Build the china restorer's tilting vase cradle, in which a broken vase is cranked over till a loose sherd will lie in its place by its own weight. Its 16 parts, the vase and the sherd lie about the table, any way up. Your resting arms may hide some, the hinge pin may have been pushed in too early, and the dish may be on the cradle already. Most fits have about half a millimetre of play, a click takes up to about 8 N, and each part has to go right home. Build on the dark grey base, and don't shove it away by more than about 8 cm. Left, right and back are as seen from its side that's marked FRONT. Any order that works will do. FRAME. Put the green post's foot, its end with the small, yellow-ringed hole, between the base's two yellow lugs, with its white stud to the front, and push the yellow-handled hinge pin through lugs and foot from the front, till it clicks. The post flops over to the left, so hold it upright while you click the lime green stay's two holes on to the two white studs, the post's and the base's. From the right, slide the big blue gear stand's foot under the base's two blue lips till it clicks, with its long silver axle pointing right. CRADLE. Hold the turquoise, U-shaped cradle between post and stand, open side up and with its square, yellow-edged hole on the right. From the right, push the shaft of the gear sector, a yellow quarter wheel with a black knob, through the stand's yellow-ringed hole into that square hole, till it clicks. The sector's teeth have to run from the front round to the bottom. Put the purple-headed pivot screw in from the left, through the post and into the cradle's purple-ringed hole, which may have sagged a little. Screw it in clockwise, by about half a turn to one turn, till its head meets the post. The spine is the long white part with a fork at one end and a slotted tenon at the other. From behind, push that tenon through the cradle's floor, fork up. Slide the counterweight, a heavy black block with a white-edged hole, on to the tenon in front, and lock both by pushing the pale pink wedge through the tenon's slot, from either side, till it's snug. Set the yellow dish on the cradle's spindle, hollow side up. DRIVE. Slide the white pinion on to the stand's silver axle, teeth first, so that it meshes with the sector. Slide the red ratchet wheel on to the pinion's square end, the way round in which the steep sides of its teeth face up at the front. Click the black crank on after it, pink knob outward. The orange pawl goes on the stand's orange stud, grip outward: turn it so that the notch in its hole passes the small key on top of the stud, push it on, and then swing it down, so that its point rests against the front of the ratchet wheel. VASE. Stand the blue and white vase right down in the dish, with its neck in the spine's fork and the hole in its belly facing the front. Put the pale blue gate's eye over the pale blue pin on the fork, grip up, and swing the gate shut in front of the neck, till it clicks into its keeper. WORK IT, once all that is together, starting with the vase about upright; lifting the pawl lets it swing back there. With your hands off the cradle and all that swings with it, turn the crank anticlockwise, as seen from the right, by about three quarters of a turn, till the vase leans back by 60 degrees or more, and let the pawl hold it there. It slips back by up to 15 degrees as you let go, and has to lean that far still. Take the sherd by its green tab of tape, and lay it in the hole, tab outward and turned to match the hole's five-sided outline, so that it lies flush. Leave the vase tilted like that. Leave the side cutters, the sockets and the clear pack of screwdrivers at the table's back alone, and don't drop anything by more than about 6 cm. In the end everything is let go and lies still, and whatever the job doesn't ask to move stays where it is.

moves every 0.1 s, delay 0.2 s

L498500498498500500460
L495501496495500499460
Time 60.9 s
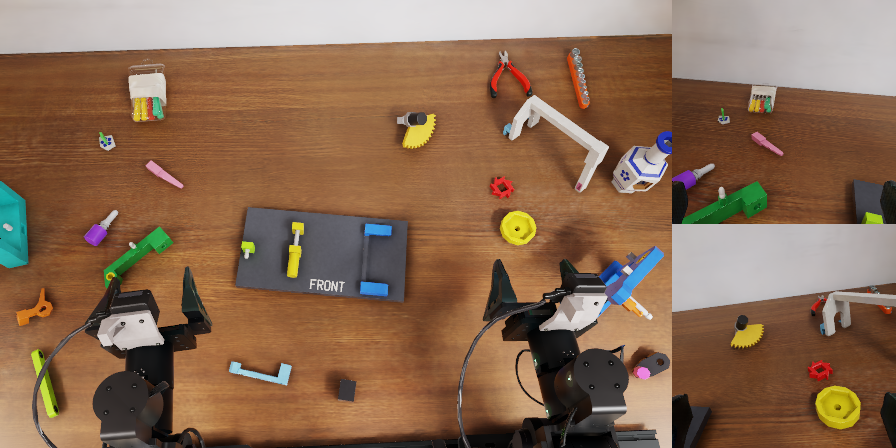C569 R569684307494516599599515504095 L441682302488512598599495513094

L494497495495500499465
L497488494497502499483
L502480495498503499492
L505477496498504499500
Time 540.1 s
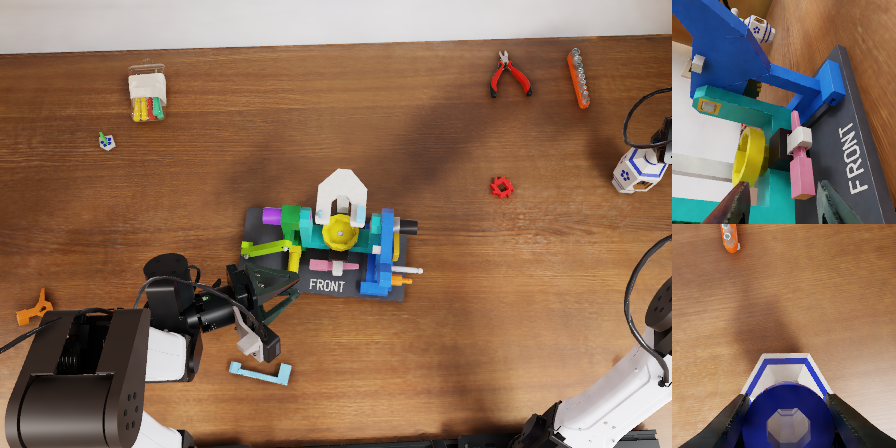C569 R632694359504586550599501490038 L489707305591521535495590458034

R500500500500500500486
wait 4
L488500500495498498500
L476499500489496497500
L476495504487495495500
L483488509491496494500
L489490510489496493500
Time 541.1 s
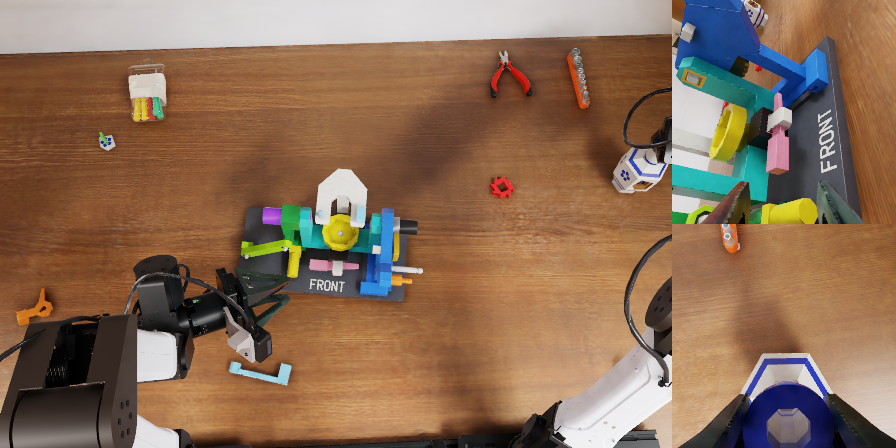C569 R632694359504586550599501490038 L484710305589525537500582443034

L490493508484495492500
L490493508481495490500
L489492509481494490500
L489491510481494490500
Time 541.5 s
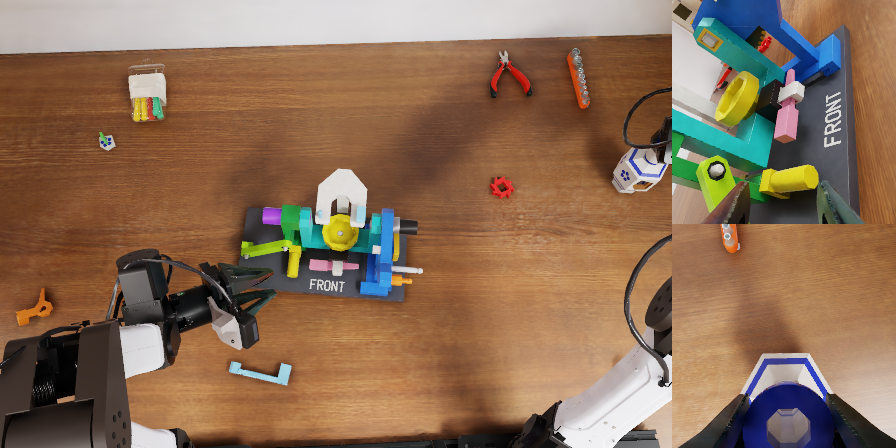C569 R632694359504586550599501490038 L479709307588527539509571430034

L490492509481493490500
L490491509482493489500
L490491508480493489500
L490491508479493489500
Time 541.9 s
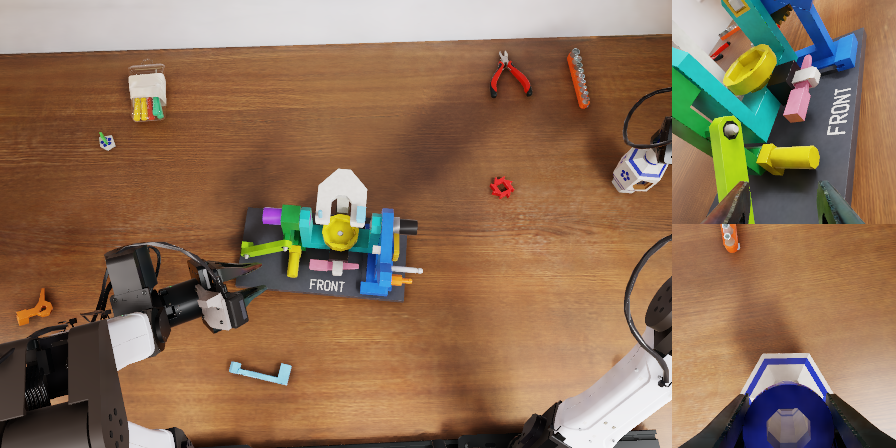C569 R632694359504586550599501490038 L475709310587529541521553418034

L490490509481493489500
L489490509481492489500
L489491509480492489500
L490491508480492489500
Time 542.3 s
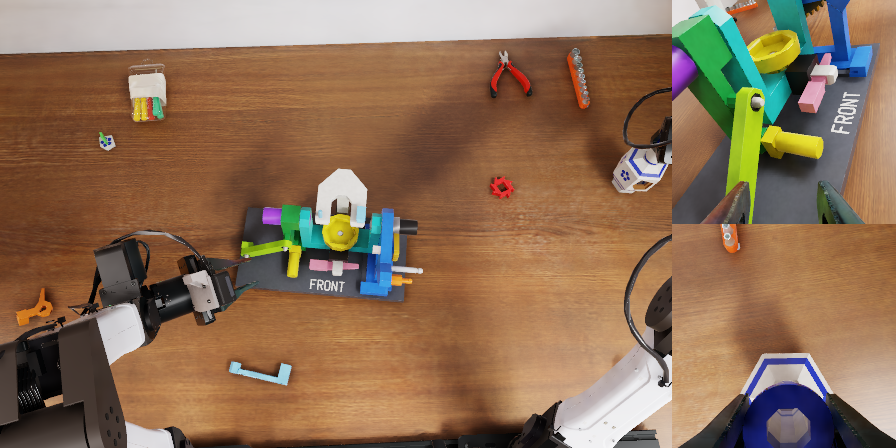C569 R632694359504586550599501490038 L471709312586531542533528410034

L490491508481492489500
L489492508480491489500
L489492508480491488500
L489491508480491488500
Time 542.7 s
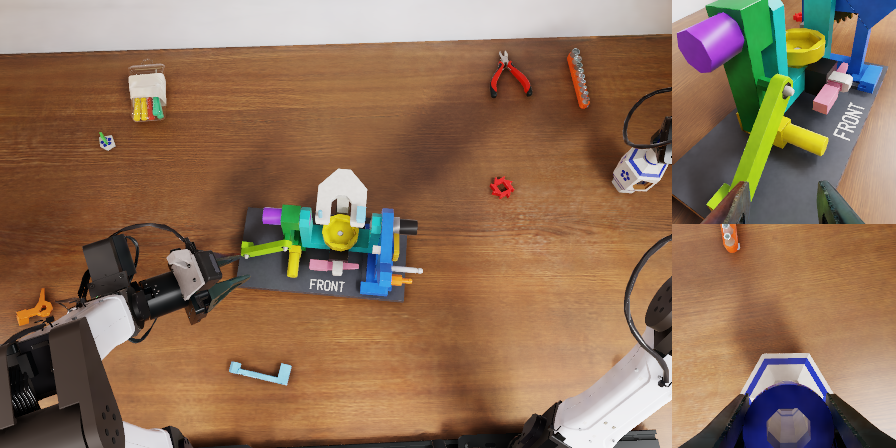C569 R632694359504586550599501490038 L467707313585532543544503410034

L489492507479491488500
L489492507479491488500
L489492507480491489500
L490492507480491489500
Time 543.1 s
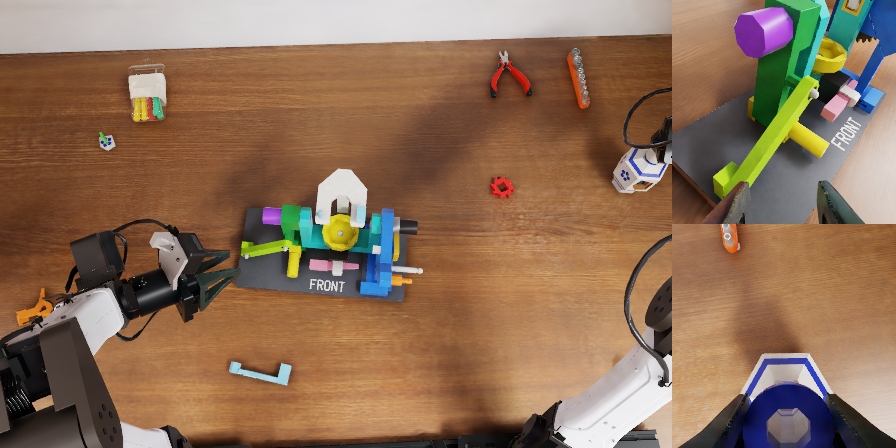C569 R632694359504586550599501490038 L464706314584533544552477418034

L490493507480491489500
L490493507480491489500
L490494507479491489500
L496496508484493491500
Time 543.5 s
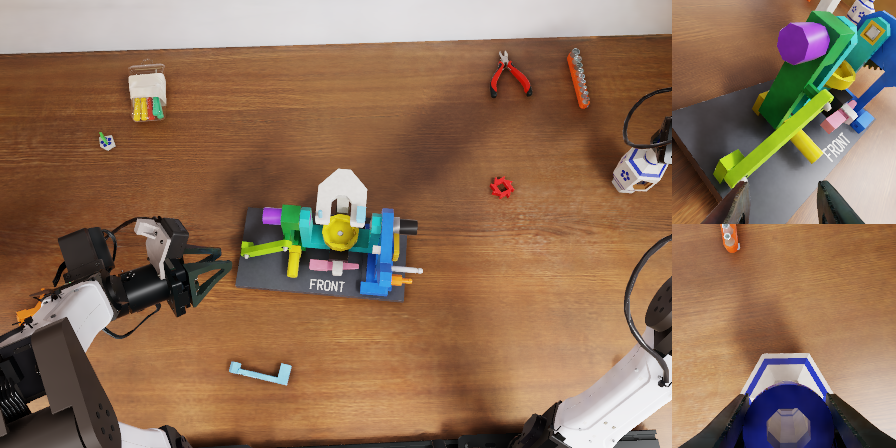C569 R632694359504586550599501490038 L461704315583534545556455431034

L501499508489495493500
L505501508491496494500
L507502506491497494500
L511504503490498494500
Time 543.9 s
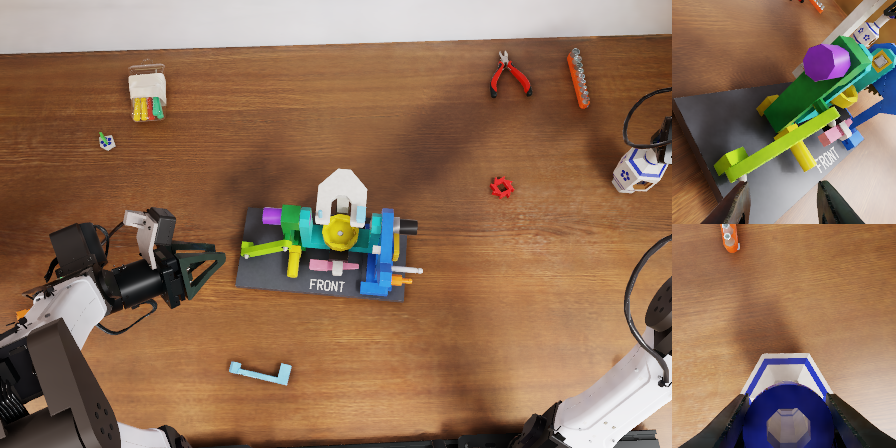C569 R632694359504586550599501490038 L459703318582534546557441443034

L510505500491499495500
L508506496493499496500
L506506495495500497500
L506506495497501498500
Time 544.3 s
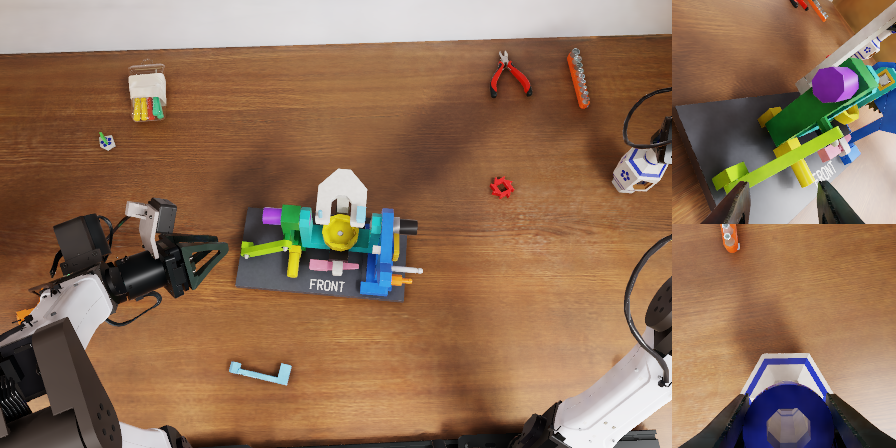C569 R632694359504586550599501490038 L460702320582533547556435448034

L506505496
L506505496
L504505496
L503503497
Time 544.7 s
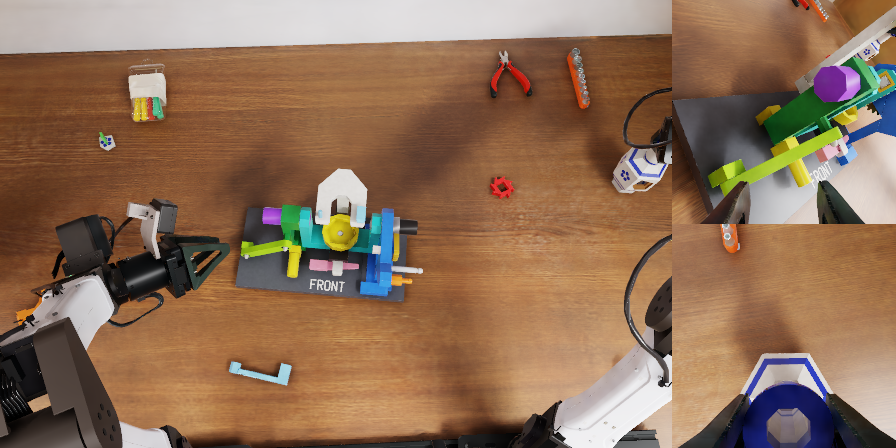C569 R632694359504586550599501490038 L460703320582533546555433450034

L502502498
L501502499
hold
hold
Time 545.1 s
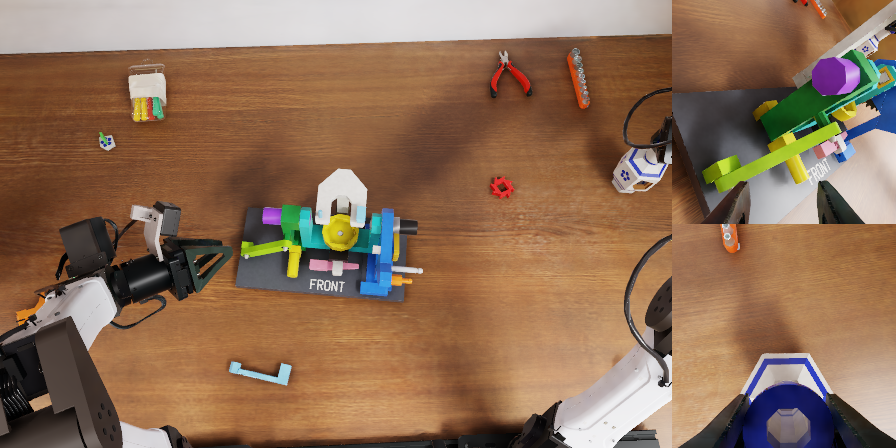C569 R632694359504586550599501490038 L461703319582534546555432451034

hold
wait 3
R506484498500500499490
R512468496
R504446499502499494490
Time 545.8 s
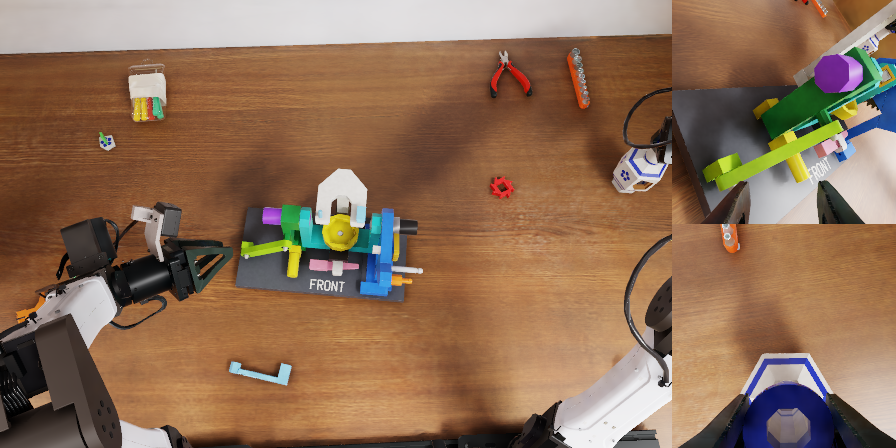C569 R632694359504587550599501490038 L461704319583534545555432451034

R497427506508497488490
R486416505510497485490
R486427503510497488490
R481416502512497487490
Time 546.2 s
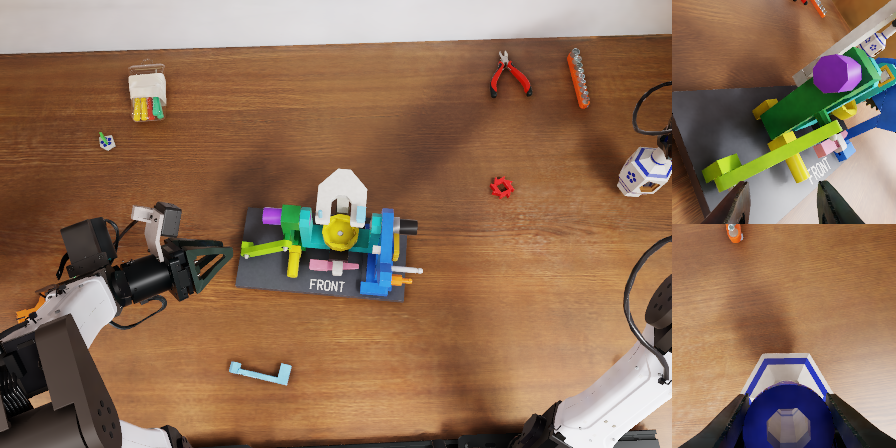C569 R630688357504590544599500490038 L461704319583533545554432450034

R474415500513499489490
R479429499511501491490
R471426500513501492490
R463428498513503496490
